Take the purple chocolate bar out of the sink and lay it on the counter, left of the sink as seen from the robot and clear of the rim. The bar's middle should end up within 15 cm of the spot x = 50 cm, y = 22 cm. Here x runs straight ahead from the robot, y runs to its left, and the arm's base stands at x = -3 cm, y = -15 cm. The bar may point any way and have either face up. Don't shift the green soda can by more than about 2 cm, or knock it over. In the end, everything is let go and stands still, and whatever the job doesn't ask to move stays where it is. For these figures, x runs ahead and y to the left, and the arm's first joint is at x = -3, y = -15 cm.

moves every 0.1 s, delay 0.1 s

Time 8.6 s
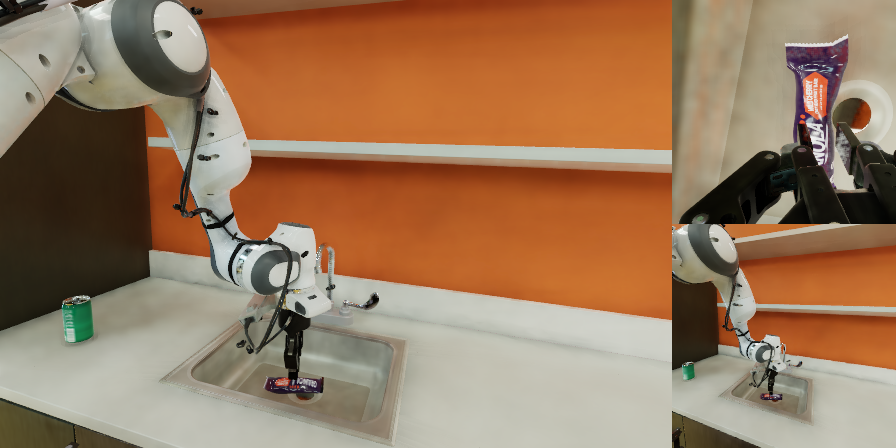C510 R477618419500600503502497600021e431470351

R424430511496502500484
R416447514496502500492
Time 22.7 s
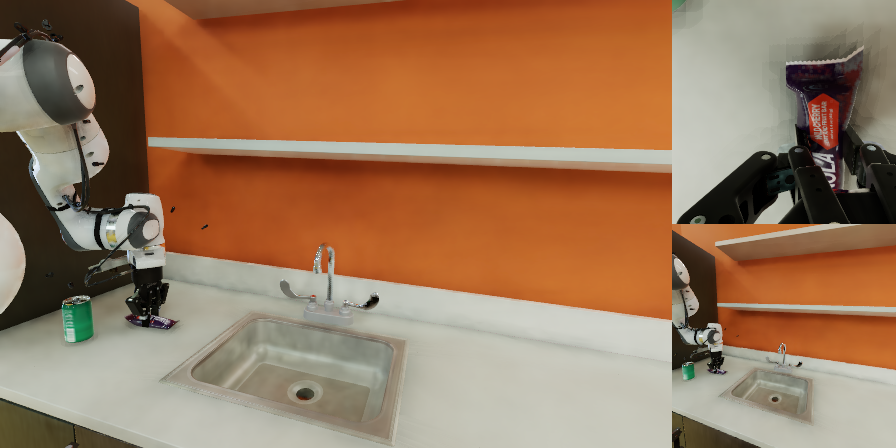C510 R376613455500600500517500599029e387481358

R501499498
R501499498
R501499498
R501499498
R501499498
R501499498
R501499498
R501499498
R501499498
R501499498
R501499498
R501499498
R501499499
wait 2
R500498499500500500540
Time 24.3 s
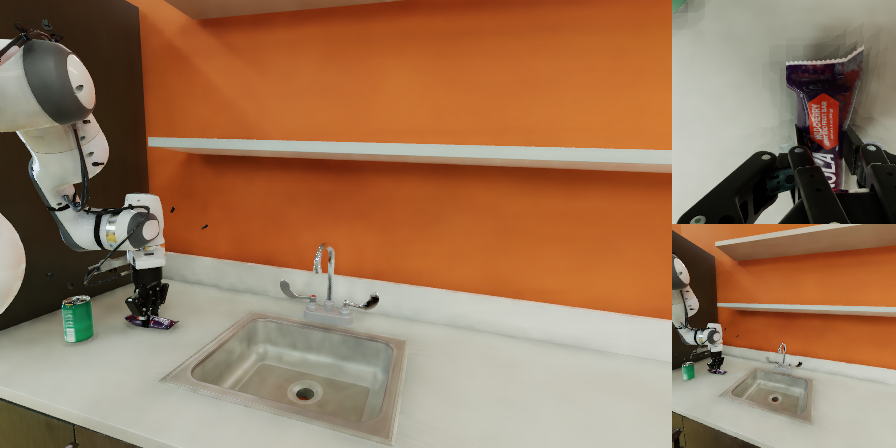C510 R376613455500600500517500599029e387481358

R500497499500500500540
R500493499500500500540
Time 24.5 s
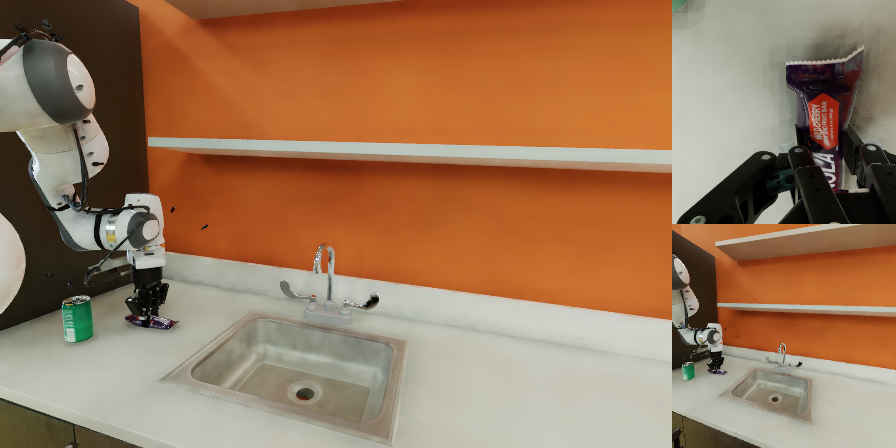C510 R376613455500600500517500599033e387481358

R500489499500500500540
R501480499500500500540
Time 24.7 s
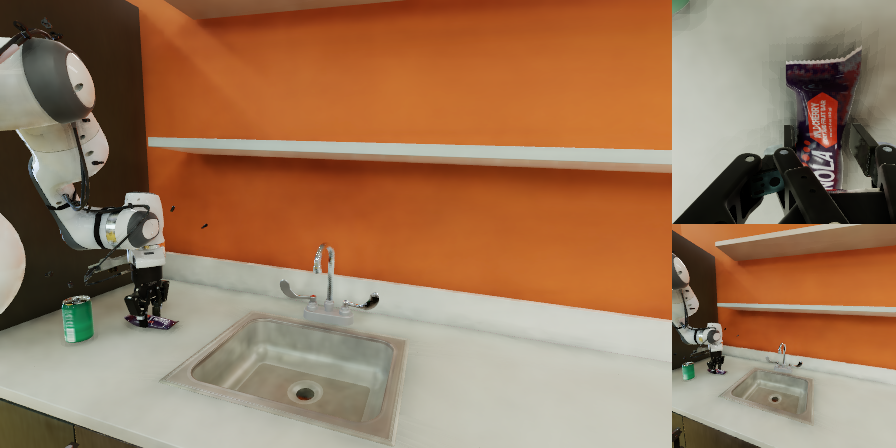C510 R376612455500600500517500599049e387480358

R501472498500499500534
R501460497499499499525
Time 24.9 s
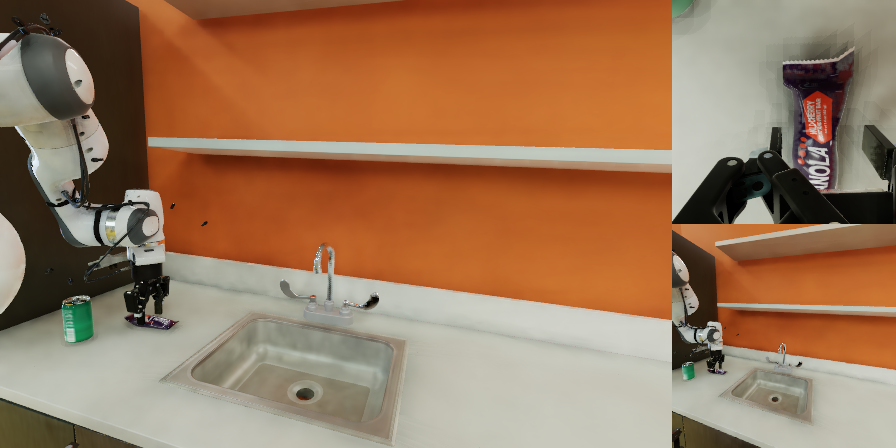C510 R375610456499600501517499599067e387479357

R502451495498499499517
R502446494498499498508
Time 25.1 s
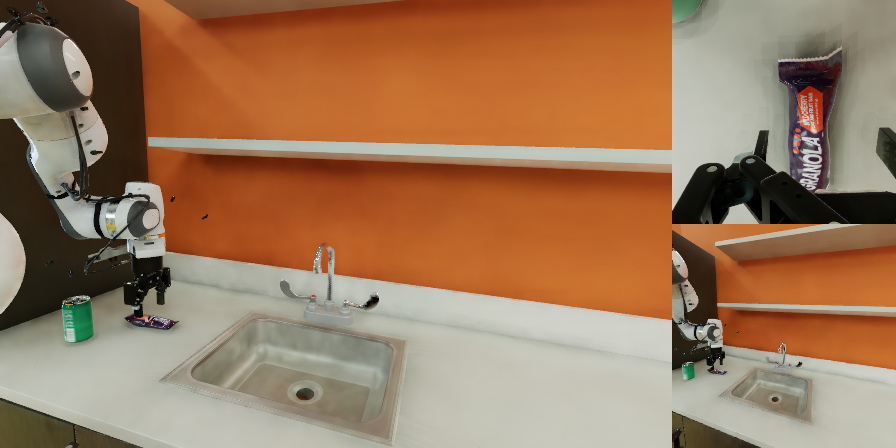C510 R375604457499600502517499599083e388476355

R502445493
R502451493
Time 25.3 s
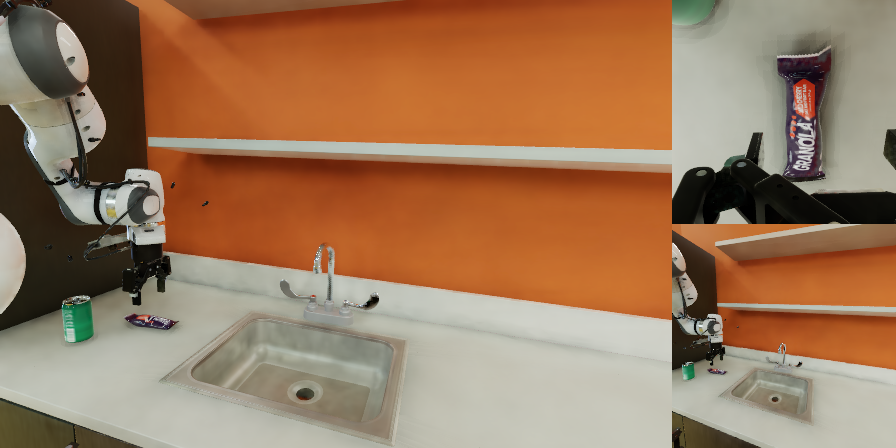C510 R375596457498600502517499599088e389472353

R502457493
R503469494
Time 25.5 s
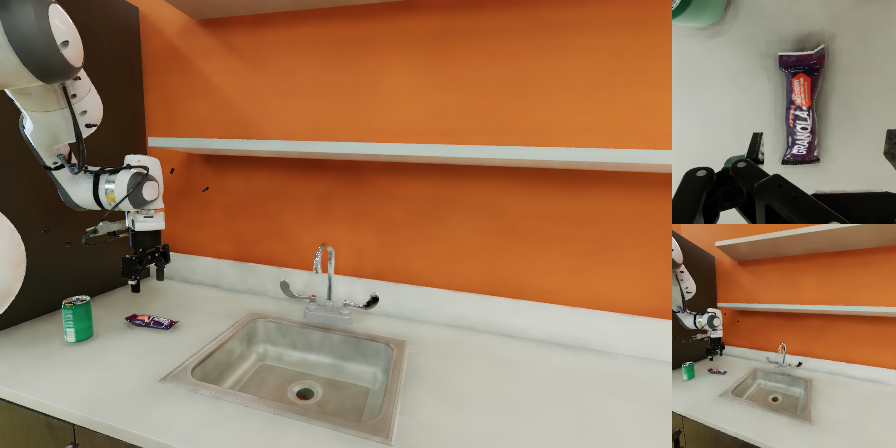C510 R375588457498600502516499599088e390468350

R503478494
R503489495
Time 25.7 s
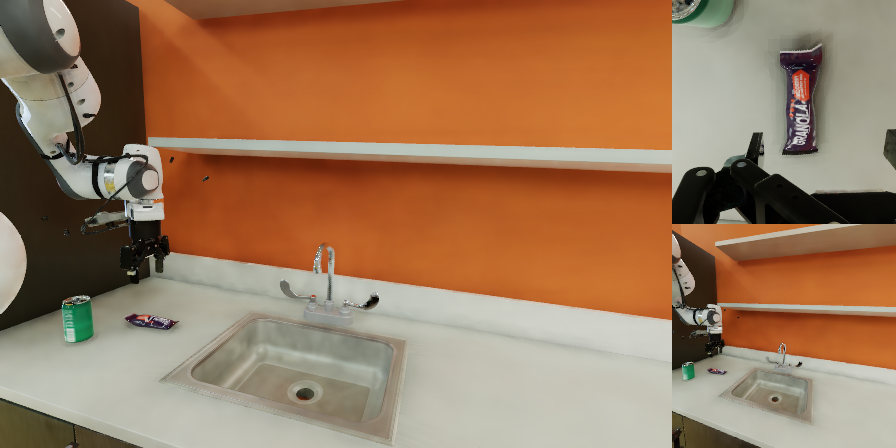C510 R375582456498600501516499599088e390466348

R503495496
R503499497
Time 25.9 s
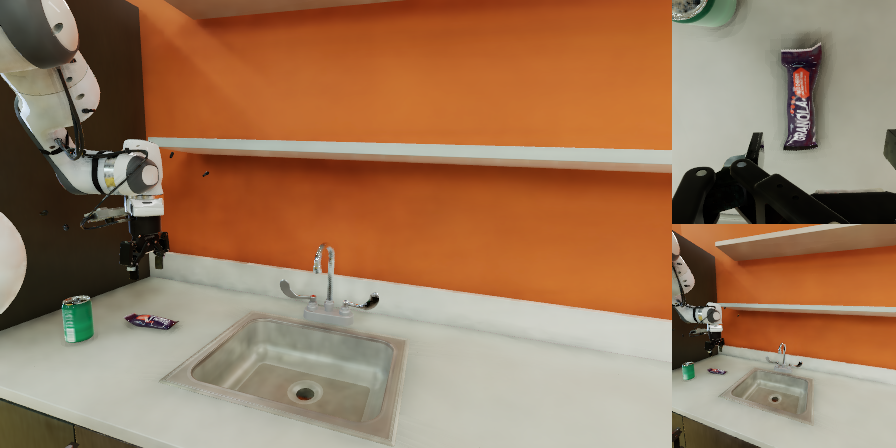C510 R375580456498600501516499599088e391465347

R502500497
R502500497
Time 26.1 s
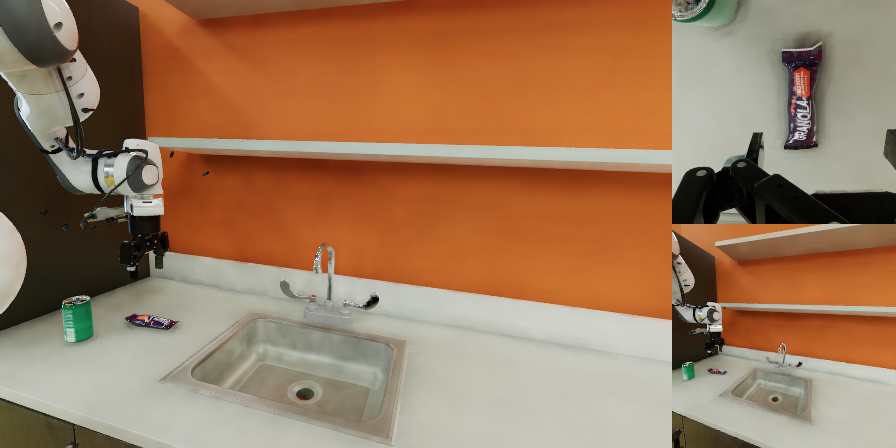C510 R375580456498600501516499599088e391465347

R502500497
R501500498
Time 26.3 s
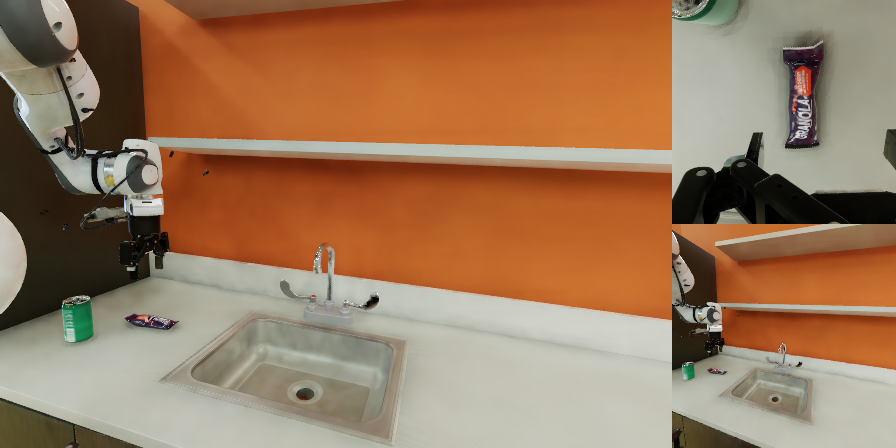C510 R375580455499600501516499599088e390465347

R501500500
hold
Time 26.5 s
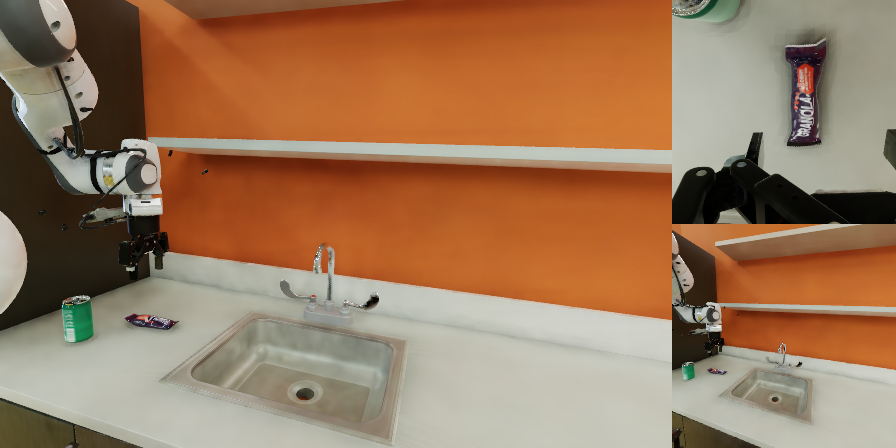C510 R376580455500600500516500599088e390465347

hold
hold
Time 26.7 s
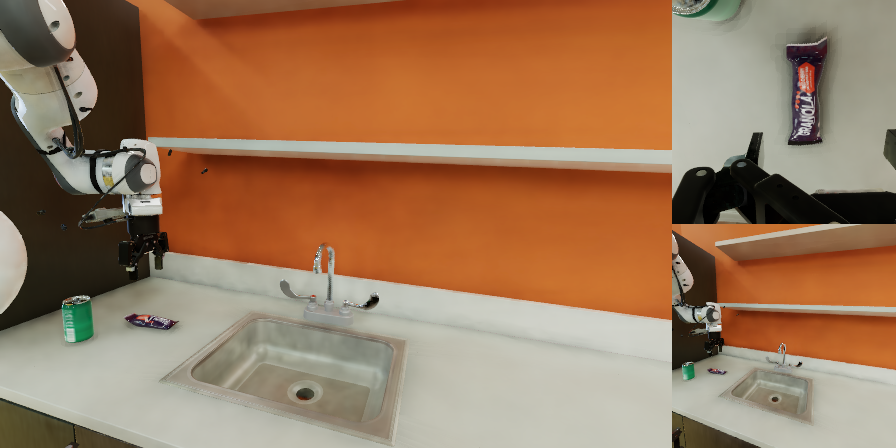C510 R376580455500600500516500599088e390465347

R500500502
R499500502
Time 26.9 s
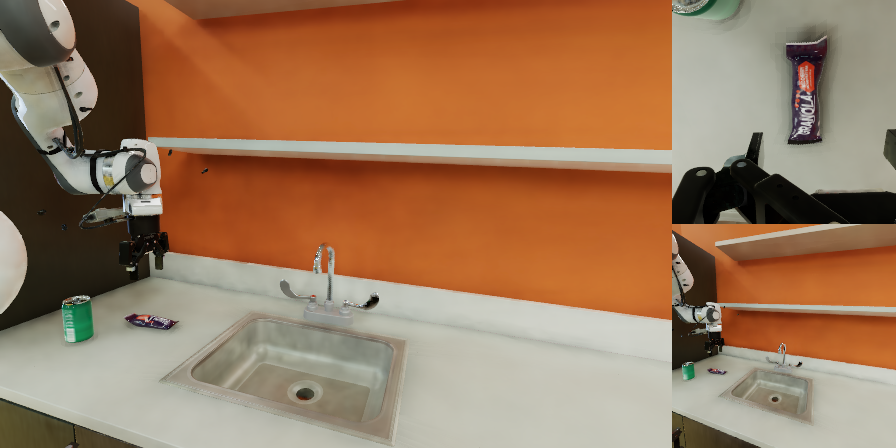C510 R376580455500600500516500599088e390465347

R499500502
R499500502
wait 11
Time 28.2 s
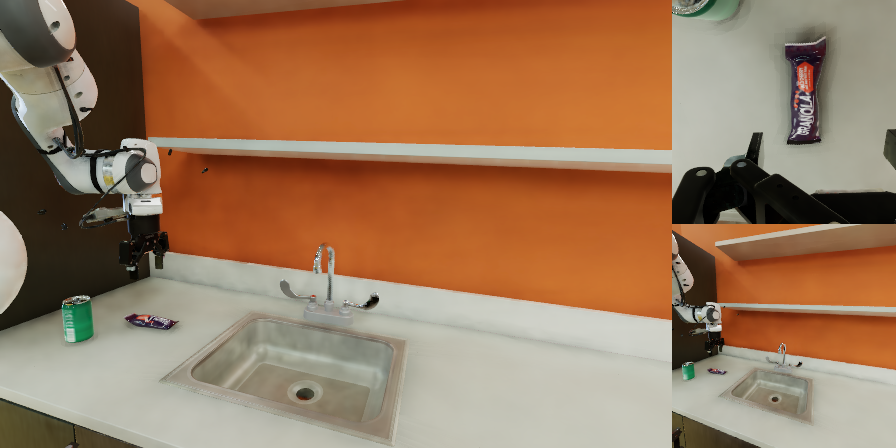C510 R376580455500600500516500599088e390465347

hold
hold
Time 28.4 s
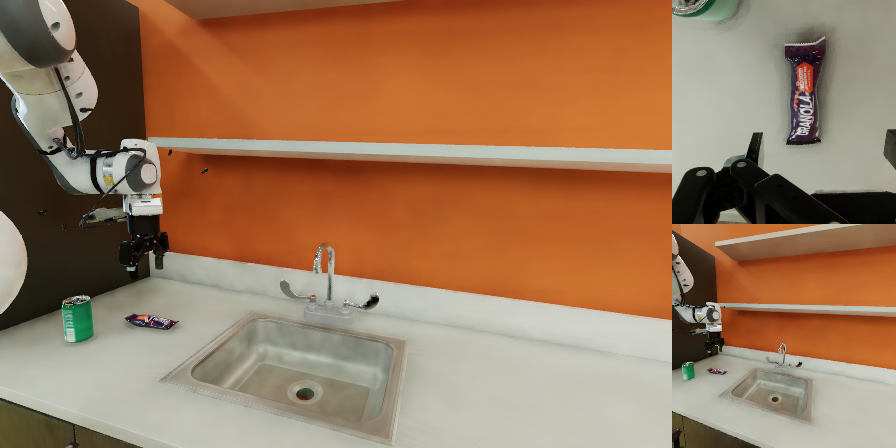C510 R376580455501600500516500599088e390465347

hold
hold
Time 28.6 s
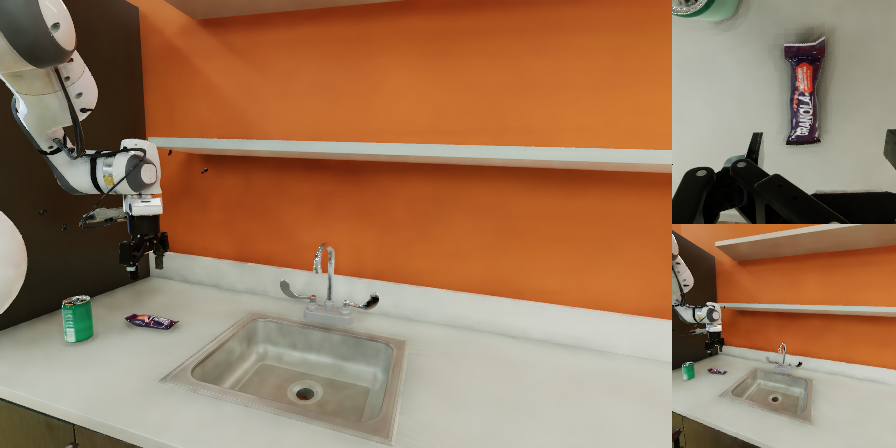C510 R376580455501600500516500599088e390465347

done
